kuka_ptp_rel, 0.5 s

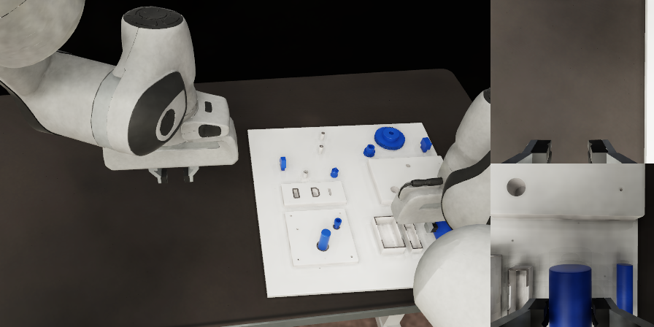R joints -57 14 22 -161 -50 172 61, 314 -389 45, 0 -3 -100, -4 -100 3, 32. L joints -9 7 -16 -147 4 153 21, 408 57 129, 0 0 -100, -6 -100 0, 27. Camera -98 27 708, 66 -11 -74, -14 -99 2

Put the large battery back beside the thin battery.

R: PTP_REL {A1 -0.27, A2 0.42, A3 0.06, A4 0.29, A5 -1.06, A6 -0.08, A7 0.81}
R: GRIP(0.0)
L: GRIP(27.6)
